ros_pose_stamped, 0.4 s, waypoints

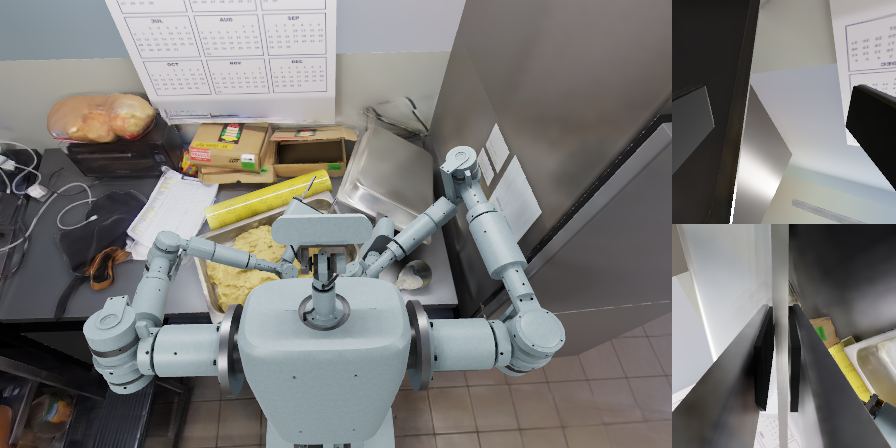R 447 -164 249, 91 -20 -36, -26 40 -88, 8. L 595 -2 221, 83 -47 30, 36 87 35, 88. Camera -198 -9 1271, 52 -2 -85, -2 -100 1
right_pose: {position: {x: 0.4467, y: -0.1643, z: 0.2494}, orientation: {x: -0.401, y: 0.721, z: -0.374, w: 0.423}}
right_gripper: {position: 0.0083}
left_pose: {position: {x: 0.5951, y: -0.0024, z: 0.2207}, orientation: {x: 0.253, y: 0.536, z: -0.057, w: 0.803}}
left_gripper: {position: 0.0877}

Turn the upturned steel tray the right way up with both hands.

right_gripper: {position: 0.0000}
left_pose: {position: {x: 0.5893, y: -0.0466, z: 0.2224}, orientation: {x: 0.256, y: 0.534, z: -0.060, w: 0.804}}
left_gripper: {position: 0.0875}
